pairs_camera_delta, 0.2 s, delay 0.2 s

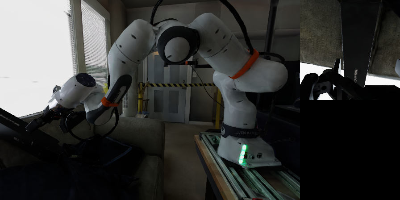R -490 118 605, -76 56 32, -16 32 -94, 88. Camera 526, 0 -99 -16

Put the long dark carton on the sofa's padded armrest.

position x=-44 y=+25 z=+28 rotation rx=+0.0 ry=-0.3 rz=-1.3
